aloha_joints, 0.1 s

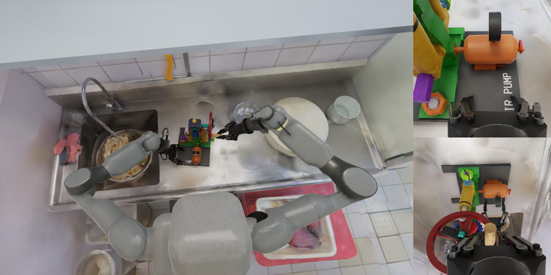R joints 62 20 -94 107 -116 26 53, 429 -119 304, 9 69 -71, -99 14 1, 21. L joints -11 -42 69 -92 -28 19 49, 418 86 29, -8 -50 -86, -99 15 0, 70. Camera 75 -44 1285, 34 -2 -94, -10 -100 -2
[-0.199, -0.728, 1.210, -1.612, -0.493, 0.333, 0.857, 0.78, 1.083, 0.357, -1.646, 1.859, -2.024, 0.458, 0.926, 0.24]

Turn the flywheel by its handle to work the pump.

[-0.194, -0.729, 1.216, -1.612, -0.487, 0.337, 0.852, 0.77, 1.134, 0.383, -1.675, 1.831, -1.995, 0.453, 0.940, 0.00]
